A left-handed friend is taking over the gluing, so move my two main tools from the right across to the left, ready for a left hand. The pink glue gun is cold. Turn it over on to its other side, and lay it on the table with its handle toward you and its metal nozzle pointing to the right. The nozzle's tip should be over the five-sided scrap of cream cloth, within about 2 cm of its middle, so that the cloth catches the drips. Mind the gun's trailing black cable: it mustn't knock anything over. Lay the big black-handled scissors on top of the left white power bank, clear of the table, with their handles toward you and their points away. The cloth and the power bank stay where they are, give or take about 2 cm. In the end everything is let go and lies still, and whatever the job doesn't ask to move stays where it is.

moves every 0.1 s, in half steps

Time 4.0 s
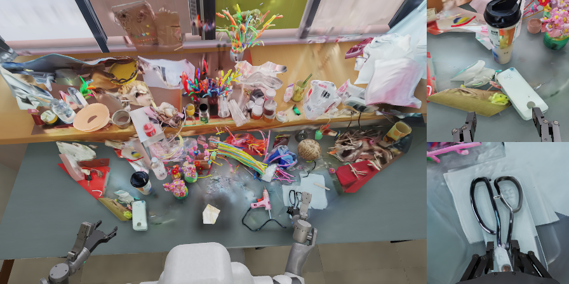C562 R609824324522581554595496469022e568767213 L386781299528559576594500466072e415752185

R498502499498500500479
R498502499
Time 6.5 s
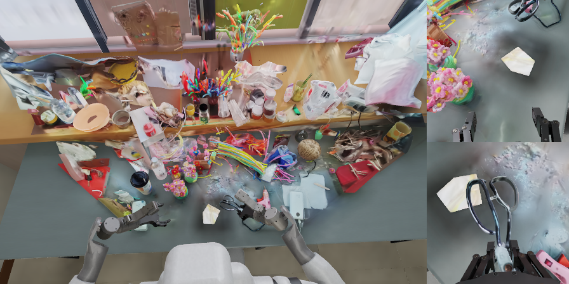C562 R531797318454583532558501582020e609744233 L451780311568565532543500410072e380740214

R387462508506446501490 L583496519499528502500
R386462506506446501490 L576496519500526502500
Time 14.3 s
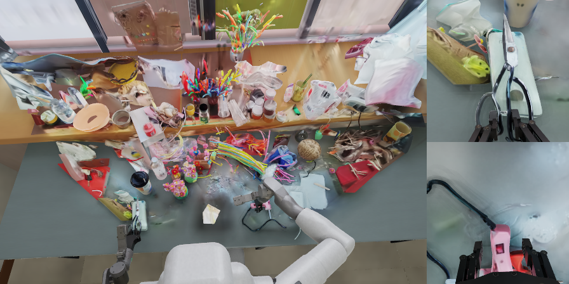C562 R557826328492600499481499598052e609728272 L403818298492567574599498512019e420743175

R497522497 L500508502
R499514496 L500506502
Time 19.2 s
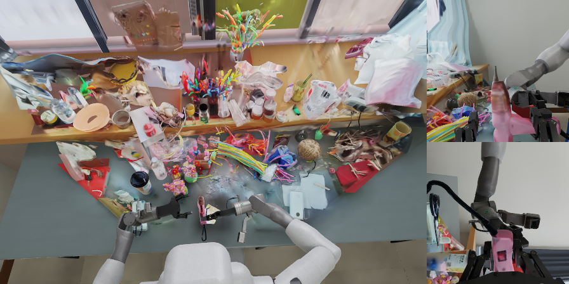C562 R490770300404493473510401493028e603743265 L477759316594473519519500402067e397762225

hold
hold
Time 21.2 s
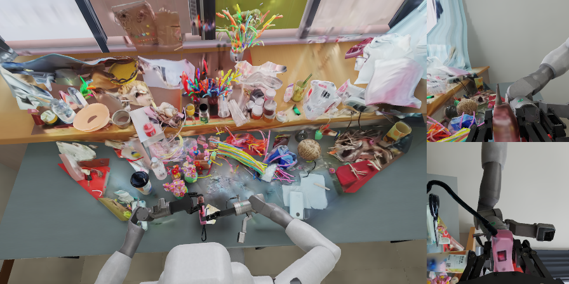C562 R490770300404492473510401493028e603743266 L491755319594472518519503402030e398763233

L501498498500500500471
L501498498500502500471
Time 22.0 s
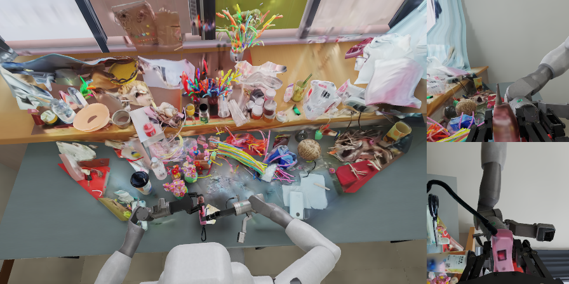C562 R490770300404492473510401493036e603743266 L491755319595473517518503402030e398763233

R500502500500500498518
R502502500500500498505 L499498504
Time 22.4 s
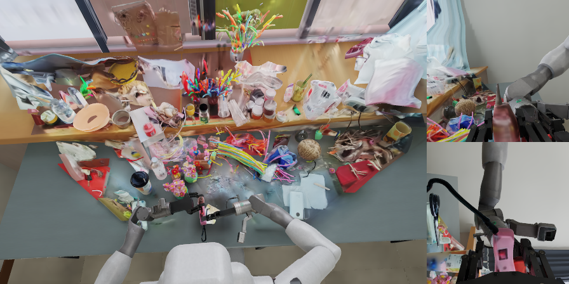C562 R490770300404493473510401493047e603743266 L492755319595473517518503402030e398763233

hold
R509502502
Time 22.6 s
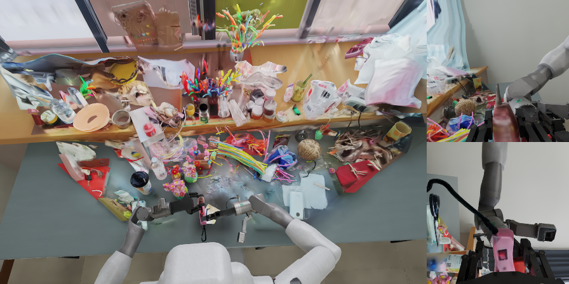C562 R490770300404493473510401493047e603743266 L492755319595473517518503402030e398763233

R515502505
R535506510 L496502499499500504490
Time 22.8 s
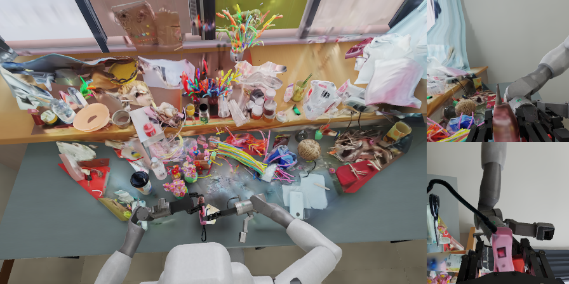C562 R491770300404492473510401493047e603742265 L492755319595473517518503402030e398763233

R553506514 L495504497498500511490
R569512514499510494505 L494510491498502525490
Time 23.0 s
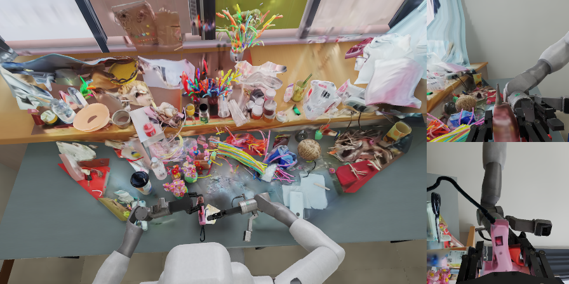C562 R498770302404493474510401493048e606740264 L491756319596479517518503402030e396761233

R579512512498518492505 L491514488497504538490
R583512503498524490510 L486514483497506546490
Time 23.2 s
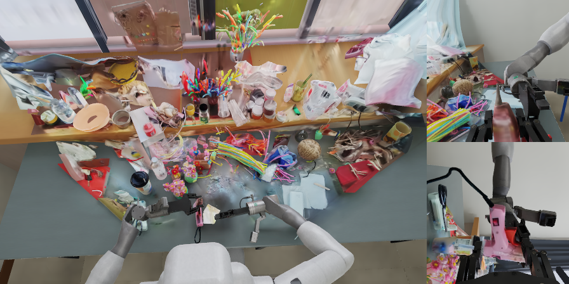C562 R506771303402495481506400493052e611735260 L490758317599493516516503401030e390757233

R582512497497528488507 L483514481498506552490
R582514491495528487511 L483516481498506554490
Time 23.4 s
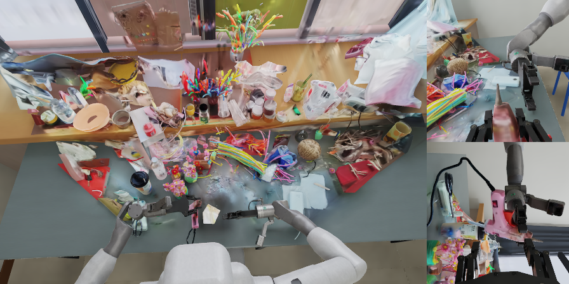C562 R515772303400499492502400494058e616729254 L488760316598513514514504401030e385751235

R582514491495530487508 L483514481497508556490
R578514492497528486510 L484514483497508556490
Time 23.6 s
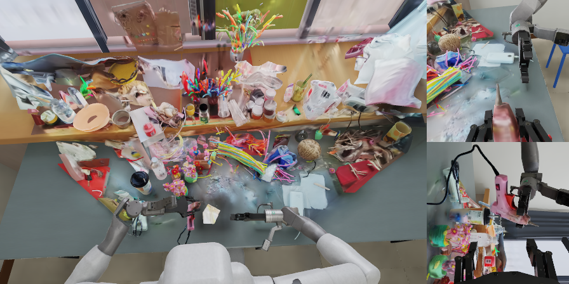C562 R523773303400503503497400495064e620721249 L486762314594533511510504401030e381746238

R573514489497526488507 L484512483498508554490
R555510491496520493507 L486518483498508552490
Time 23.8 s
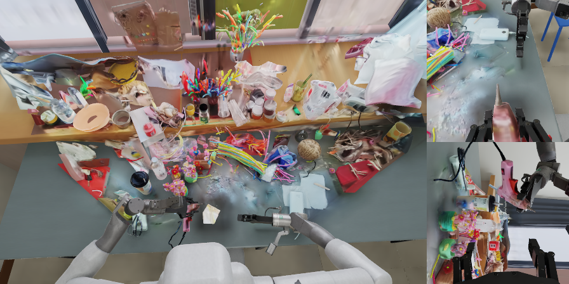C562 R530774302401506511493400496069e622714245 L484765312586551508507504400030e379742244

R539508491496512493500 L488522484498506552490
R518504496499506496500 L495538489497506546490
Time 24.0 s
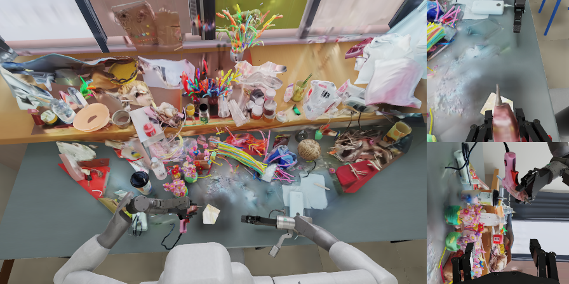C562 R533775302401508514491400497071e623711244 L483767311577563507506504400030e379740248

R505502497 L502554491497506538490
L507580496497506531490
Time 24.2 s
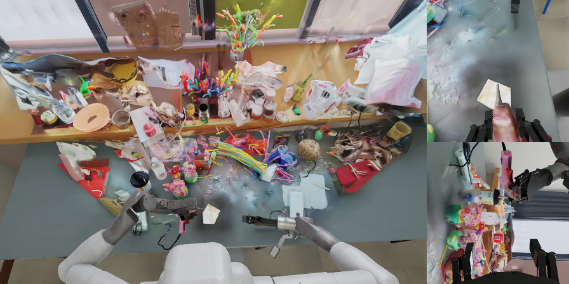C562 R533775302402509515490400497071e623710244 L483775311566575505503504400030e381740256

L510596500498504527490
L514606497495504524490
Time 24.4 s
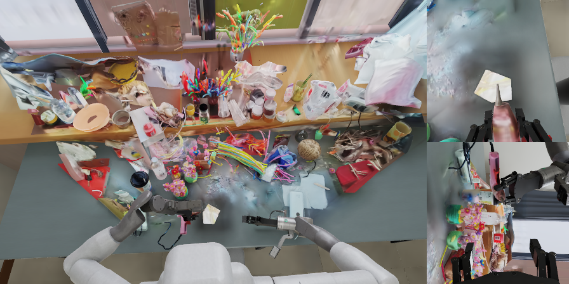C562 R533775302402509515490400497071e623710244 L483782311560580504501504400030e383741258

L514608497495504524490
L512610499496502526490
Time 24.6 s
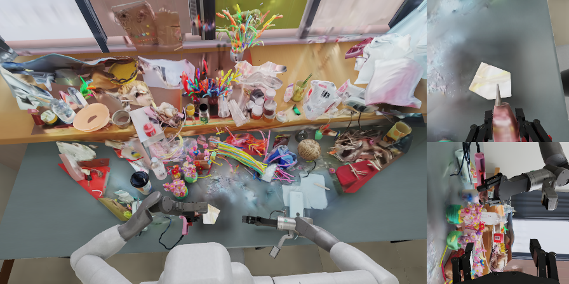C562 R533775302402509515491400497071e623710244 L485796311551586502500503400030e388745263

L512610499496502526490
L512598499495504522490
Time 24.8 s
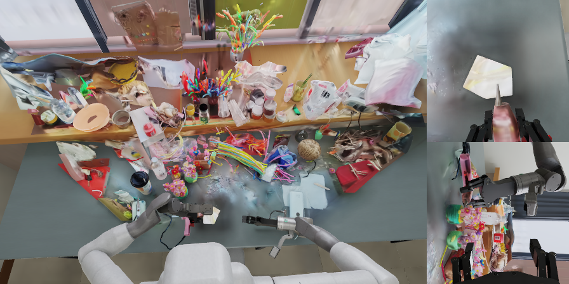C562 R533775302402509515491400497071e623710244 L486806311544590501499501400030e392747266

L510586498496504519490
L504558501497502515490
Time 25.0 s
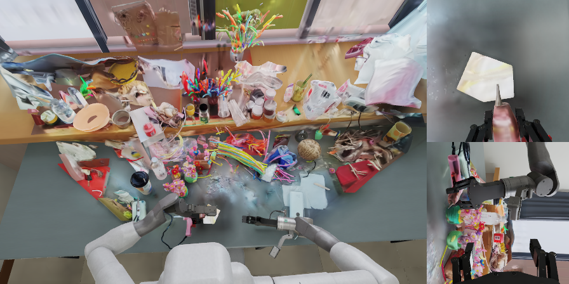C562 R533775302402509515491400497071e623710244 L487814311538592499498500400030e396749269

L503536497498500509490
L500516502
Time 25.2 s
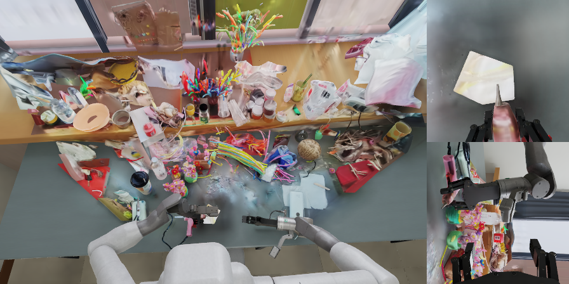C562 R533775302402509515491400497071e623710244 L488816311536593499498500400030e397749270

L498508499
L498506499
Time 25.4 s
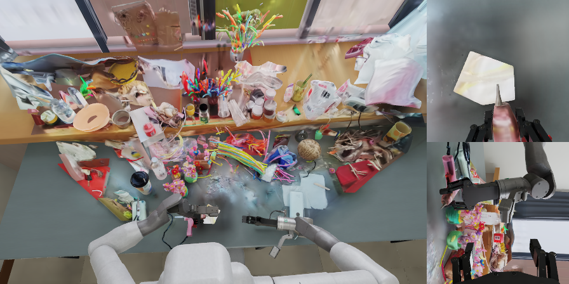C562 R533775302402509515491400497071e623710244 L488817312536593499498500400030e398750270

L498504499
L497504497
L497504497
L498504499
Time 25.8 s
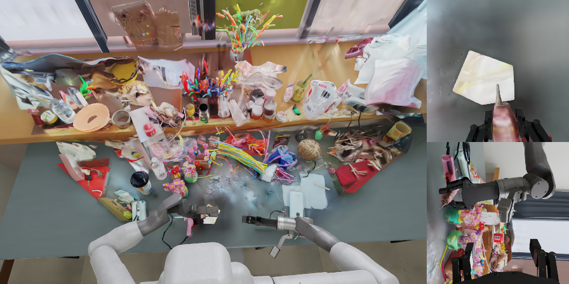C562 R533775302402509515491400497071e623710244 L488817311536593499498500400030e398750270

hold
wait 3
L499506502
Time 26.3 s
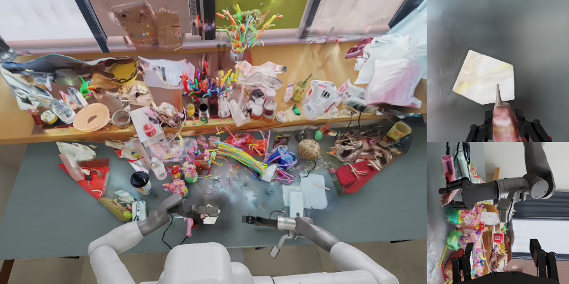C562 R533775302402509515491400497071e623710244 L488817311536593499498500400030e398750270

L499510504
L500524508
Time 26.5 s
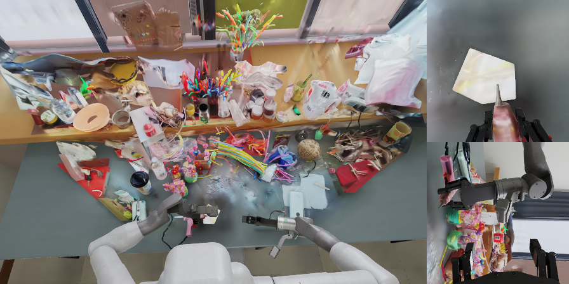C562 R533775302402509515491400497071e623710244 L487819312536593499498500400030e398750270

L501534512
L499540513
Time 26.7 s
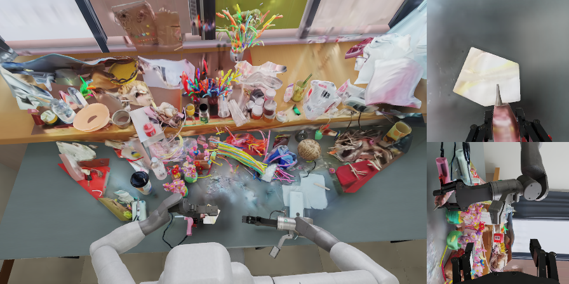C562 R533775302402509515491400497071e623710244 L487823313536593499498500400030e399751269

L499540513499502502490
L499530506
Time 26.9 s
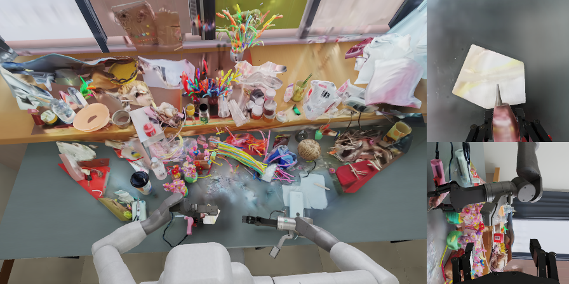C562 R533775302402509515491400497071e623710244 L487827314535594498497499400030e400752270

L501520504
L501510504
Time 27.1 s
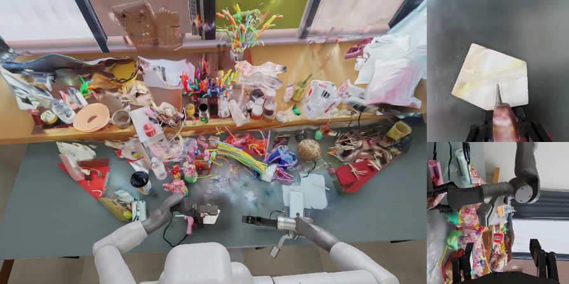C562 R533775302402509515491400497071e623710244 L487828315535594498497499400030e401752270

L500508500
hold
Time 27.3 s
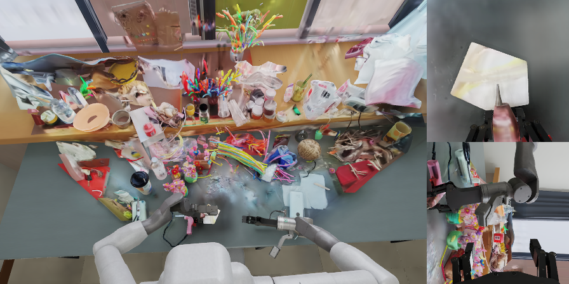C562 R533775302402509515491400497071e623710244 L487829315534594498497499400030e401752270

hold
hold
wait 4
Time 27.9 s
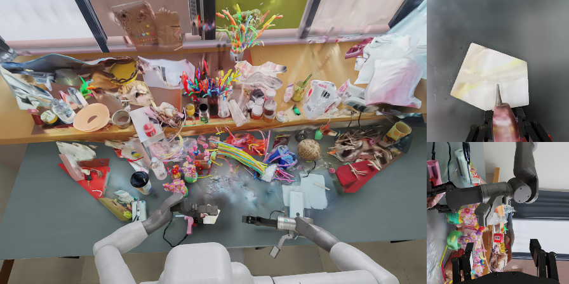C562 R533775302402509515491400497071e623710244 L487829315535594498497499400030e401752270

L500500502500500500519
L500500500500500500519
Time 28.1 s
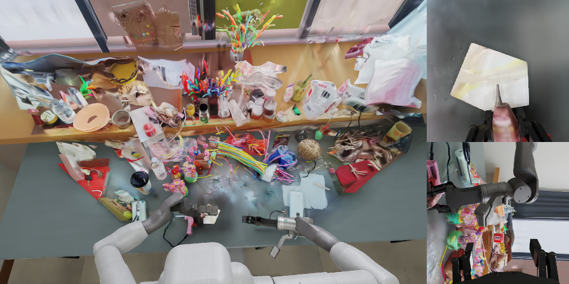C562 R533775302402509515491400497071e623710244 L487829315535594498497499400031e401753270

L500500500500500500517
hold
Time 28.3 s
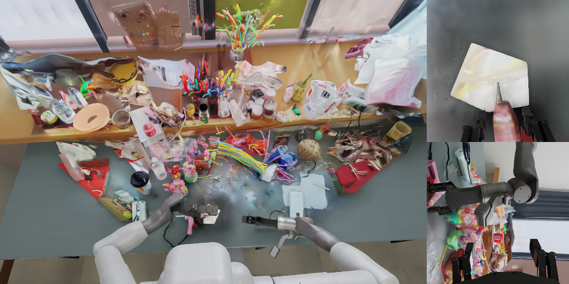C562 R533775302402509515491400497071e623710244 L487829315535594498497499400048e401753270

hold
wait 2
L496490501
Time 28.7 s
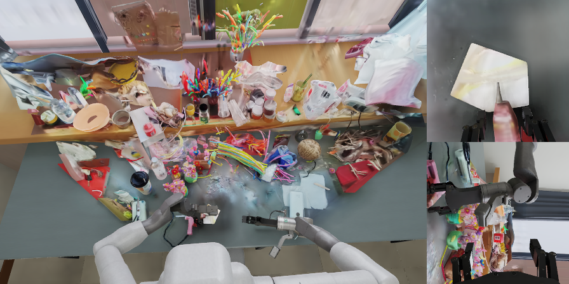C562 R533775302402509515491400497071e623710244 L487829315535594498497499400048e401753270

L494480501
L480454503501498496500
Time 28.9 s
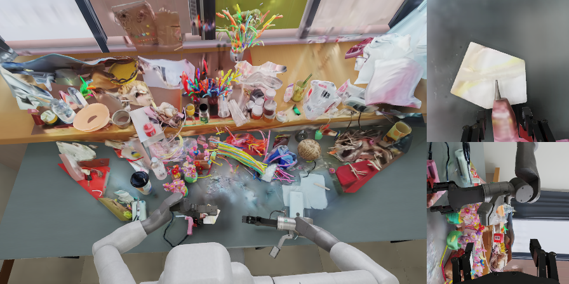C562 R533775302402509515491400497071e623710244 L486828314534594498497499400048e400752270

L470432503501498494500
L451412503501498487512
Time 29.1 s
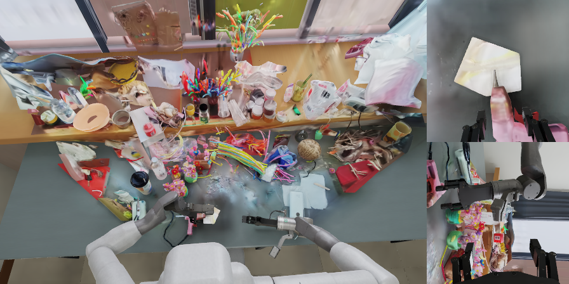C562 R533775302402509515491400497071e623710244 L483821314537593498497499400048e396749268

L445398501502500481512
L438406498501500479518
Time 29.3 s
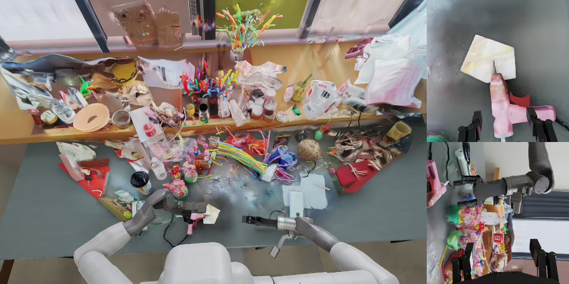C562 R533775302402509515491400497071e623710244 L477809314545589498497499400060e387743263

L442416497501498479512
L456444498501498485510
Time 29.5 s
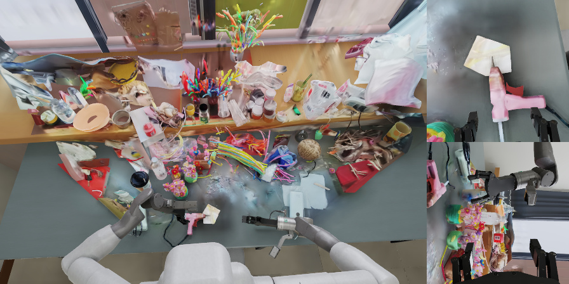C562 R533775302402509515491400497071e623710244 L471801313551586498497499400069e382739258

L471466501500500492500
L489486498
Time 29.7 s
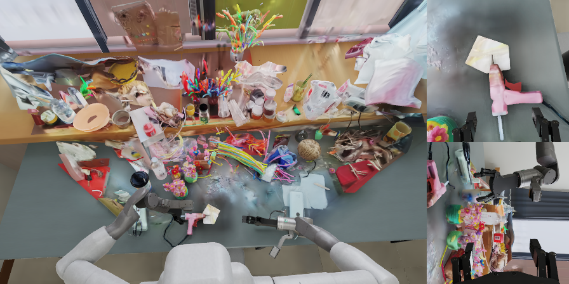C562 R533775302402509515491400497071e623710244 L469798313553585498497499400072e380737256

L496496501
hold
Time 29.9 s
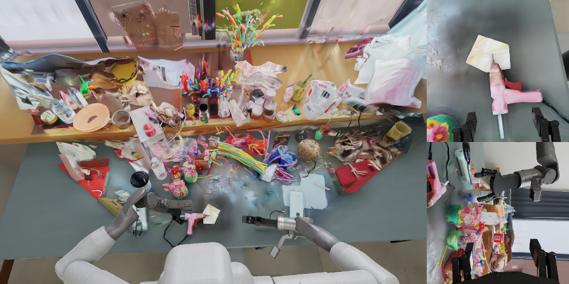C562 R533775302402509515491400497071e623710244 L469798313553585498497499400072e380737256

hold
hold
